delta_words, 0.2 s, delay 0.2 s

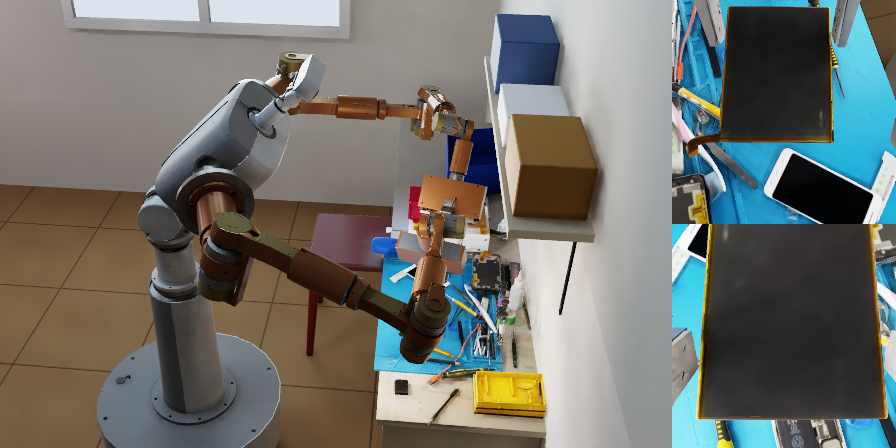R 246 1185 1535, 20 83 52, 93 1 -37, 66. L 270 1142 1602, -21 82 -52, -93 -1 36, 79. Base. Camera 1325, 0 56 83, 100 0 0

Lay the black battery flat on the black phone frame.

R close 11 L down 1 near 5 close 1
